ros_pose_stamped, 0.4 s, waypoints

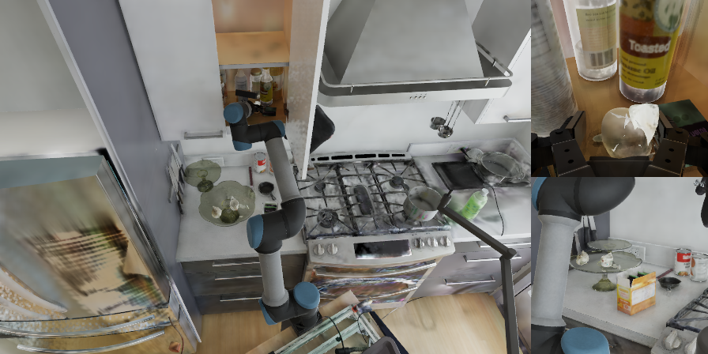R 733 -134 585, 61 -64 -47, -72 -69 0, 60. Camera -434 442 1503, 59 -32 -74, -48 -88 0
pose: {position: {x: 0.7329, y: -0.1341, z: 0.5848}, orientation: {x: 0.789, y: -0.337, z: 0.471, w: 0.203}}
gripper: {position: 0.0605}

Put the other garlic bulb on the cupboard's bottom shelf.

pose: {position: {x: 0.6617, y: -0.0853, z: 0.6024}, orientation: {x: 0.795, y: -0.327, z: 0.473, w: 0.190}}
gripper: {position: 0.0606}
